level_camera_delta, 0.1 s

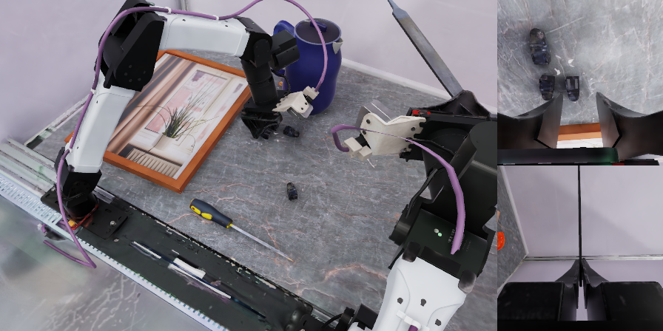R 295 359 402, 14 0 99, 2 -100 0, 4. L 35 681 656, 28 94 -18, -48 -3 -87, 47. Camera 716, 0 78 62, 100 0 0

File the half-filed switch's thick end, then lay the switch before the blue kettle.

R500500500500500500496 L492465488497481507501
